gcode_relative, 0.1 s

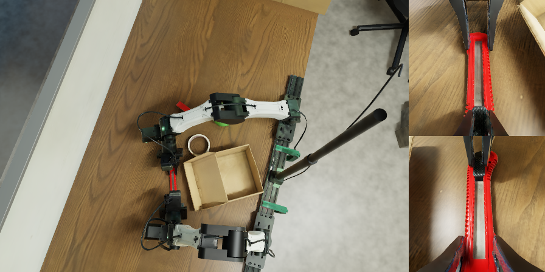R 398 94 14, -30 79 -53, 93 36 0, 23. L 365 185 25, 28 -75 -59, -95 -31 -6, 12. Camera 231 225 1322, 6 -23 -97, -96 -27 0

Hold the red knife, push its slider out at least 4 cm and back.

T1 G91 G1 X0.0 Y0.0 Z0.0 A0.0 B0.0 C0.0 S0.0
T2 G91 G1 X-0.4 Y0.1 Z0.1 A0.0 B0.1 C0.2 S0.0
